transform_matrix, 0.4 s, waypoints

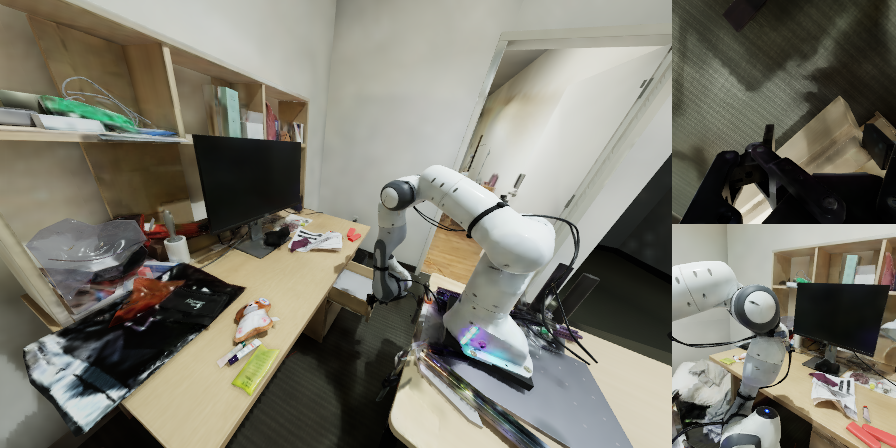R 310 -202 -245, -7 -13 -99, 65 75 -15, 81. Camera 180 600 554, 46 -79 -42, -83 -54 12
matrix: -0.760 0.646 -0.073 0.310 0.649 0.749 -0.129 -0.202 -0.029 -0.145 -0.989 -0.245; gripper: 0.081

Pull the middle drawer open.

matrix: -0.746 0.659 -0.099 0.295 0.664 0.725 -0.180 -0.238 -0.047 -0.200 -0.979 -0.237; gripper: 0.080
